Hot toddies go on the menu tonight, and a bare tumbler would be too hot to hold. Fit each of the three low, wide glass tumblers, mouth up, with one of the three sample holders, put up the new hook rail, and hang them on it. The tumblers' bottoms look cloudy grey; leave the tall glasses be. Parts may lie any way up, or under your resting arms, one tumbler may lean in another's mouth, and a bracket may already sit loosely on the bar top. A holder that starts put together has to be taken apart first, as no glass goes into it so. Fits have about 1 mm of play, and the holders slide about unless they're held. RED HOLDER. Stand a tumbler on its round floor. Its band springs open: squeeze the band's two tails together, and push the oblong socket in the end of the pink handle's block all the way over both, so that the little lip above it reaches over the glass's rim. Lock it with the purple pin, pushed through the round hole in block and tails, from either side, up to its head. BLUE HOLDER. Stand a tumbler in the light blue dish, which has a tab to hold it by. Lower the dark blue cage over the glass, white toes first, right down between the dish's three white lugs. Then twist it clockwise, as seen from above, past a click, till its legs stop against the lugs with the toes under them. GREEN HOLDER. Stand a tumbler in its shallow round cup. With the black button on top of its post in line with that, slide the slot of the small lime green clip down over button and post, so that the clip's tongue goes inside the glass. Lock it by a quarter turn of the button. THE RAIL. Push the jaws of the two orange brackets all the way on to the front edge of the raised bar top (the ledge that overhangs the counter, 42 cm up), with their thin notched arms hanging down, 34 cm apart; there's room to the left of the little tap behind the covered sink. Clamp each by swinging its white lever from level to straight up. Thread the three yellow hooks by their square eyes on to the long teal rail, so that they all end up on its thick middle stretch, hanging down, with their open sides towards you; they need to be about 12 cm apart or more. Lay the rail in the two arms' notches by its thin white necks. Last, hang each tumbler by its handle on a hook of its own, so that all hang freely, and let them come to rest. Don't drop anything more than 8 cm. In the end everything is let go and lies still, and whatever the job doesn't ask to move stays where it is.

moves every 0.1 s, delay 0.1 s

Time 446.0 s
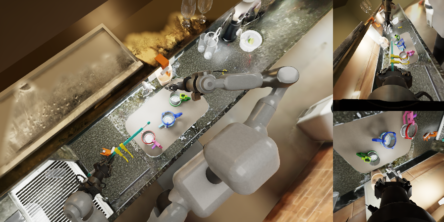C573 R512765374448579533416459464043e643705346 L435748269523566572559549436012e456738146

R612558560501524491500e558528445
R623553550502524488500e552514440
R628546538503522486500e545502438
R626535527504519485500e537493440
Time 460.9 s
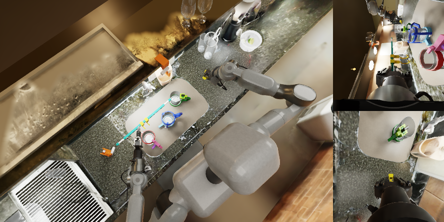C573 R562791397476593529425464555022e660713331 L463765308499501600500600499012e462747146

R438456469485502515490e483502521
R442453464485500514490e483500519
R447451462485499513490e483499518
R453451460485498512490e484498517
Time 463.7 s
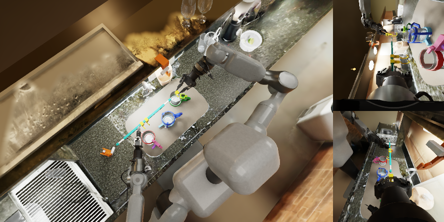C573 R518759355444573462433487573022e643714348 L463765308499501600500600499012e462747146

R498510498495500500490
R498507498496500500490e498496502
R498507500496500500490e498495502
R498505501497500500490
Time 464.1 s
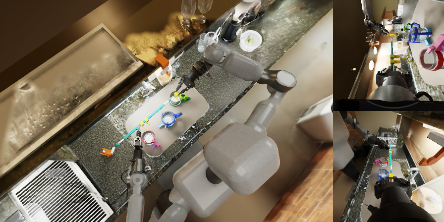C573 R517762355444571457433492574022e642714349 L463765308499501600500600499012e462747146

R498505500497500500490
R498505499497499501490
R499506499497500501490
R499507499497500500490
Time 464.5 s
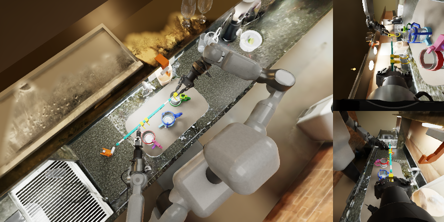C573 R516763354443568454433494574022e641714349 L463765308499501600500600499012e462747146

R499506499497500500490
R499506499497500500490
R499506499497500500490
R499506499496500500490
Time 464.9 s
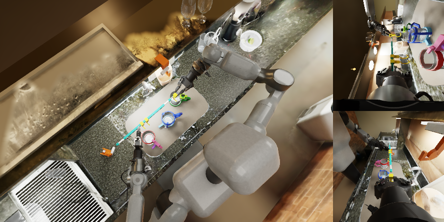C573 R516765354443566451433497574022e640714350 L463765308499501600500600499012e462747146

R498506499496500500490
R499507498497499500490
R499506498
R500503499e498495501
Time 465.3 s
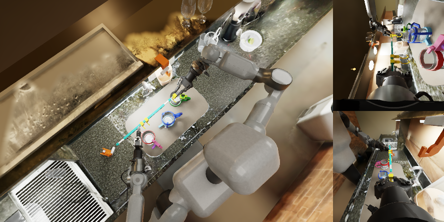C573 R515767354443564448433500574022e639714351 L463765308499501600500600499012e462747146

Re499495501
hold
hold
hold
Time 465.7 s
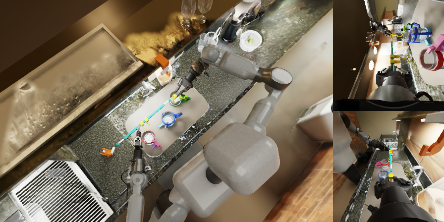C573 R515767354443564448433500574022e639714351 L463765308499501600500600499012e462747146

hold
R498500501499501500490
R496500502
R497500502
R498500500
R499500498
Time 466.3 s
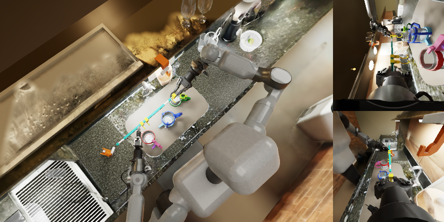C573 R514767354443563448433500574022e638714351 L463765308499501600500600499012e462747146

R498500497
R497500496
R497500495
R497500494
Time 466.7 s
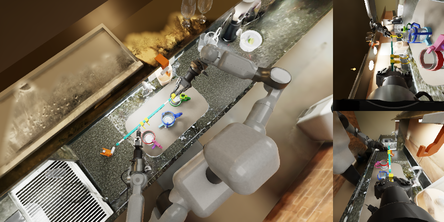C573 R513767354442563448433500575022e638714352 L463765308499501600500600499012e462747146

R498500495
R499500497
hold
hold
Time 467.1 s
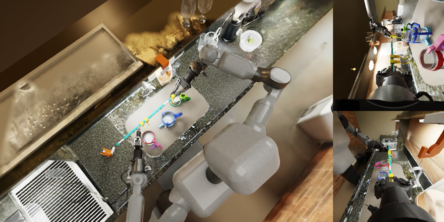C573 R513767353442563448433500575022e637714352 L463765308499501600500600499012e462747146

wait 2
R500501498
R501501497
R501501497
hold
R500501499
R499501499
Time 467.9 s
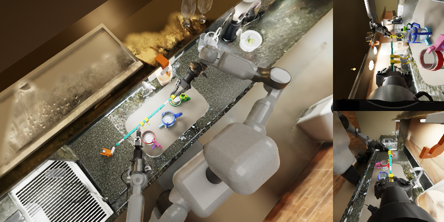C573 R512767352443563448433500574022e638714352 L463765308499501600500600499012e462747146

R499501498
R498500498
hold
hold
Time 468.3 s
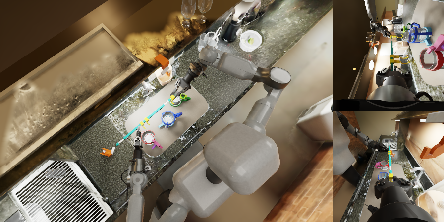C573 R512767352443563448433501575022e638714352 L463765308499501600500600499012e462747146

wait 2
R499500500502500500490
hold
R495499496
R491499493
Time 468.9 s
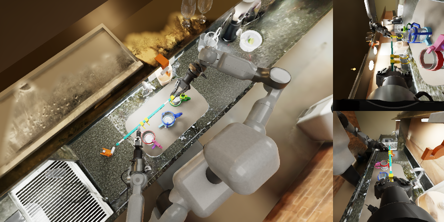C573 R511767351442564449434500575022e637714352 L463765308499501600500600499012e462747146

R492499492
R492499492
R490499491
R491499491
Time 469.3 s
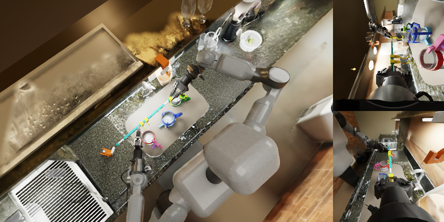C573 R508767348442564449434500575022e636714353 L463765308499501600500600499012e462747146

R492499492
R491499492
R491499491
R492499492
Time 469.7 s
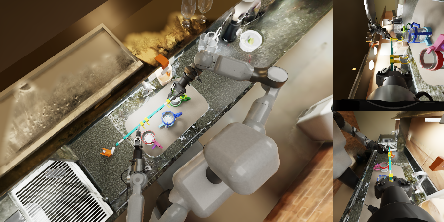C573 R505767345443564449434500575022e634714354 L463765308499501600500600499012e462747146

R492499493
R492499493
R493499493
R494500494
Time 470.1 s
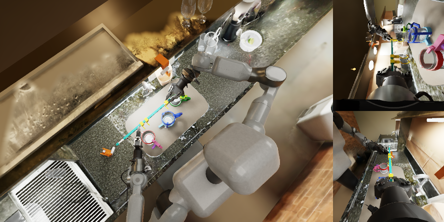C573 R502767343443564449433500575022e632714355 L463765308499501600500600499012e462747146

R495500495
R495499495
R495499495
R495499495
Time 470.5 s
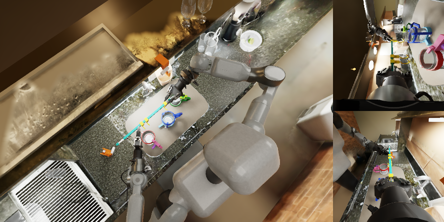C573 R500767341443564449433500575022e631714355 L463765308499501600500600499012e462747146

R496499496
R497499497
R497499497
R496500497
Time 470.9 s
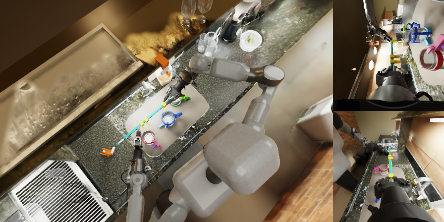C573 R499767340443564449433500575022e630714356 L463765308499501600500600499012e462747146

R495500496
R495499496
R496499495
R496499496
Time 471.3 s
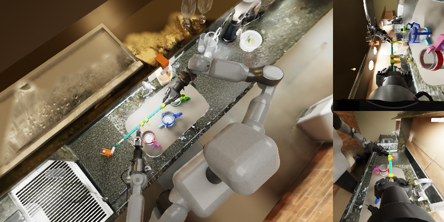C573 R497767339443564449433500575022e629714356 L463765308499501600500600499012e462747146

R496499496
R496499497
R498500498
hold
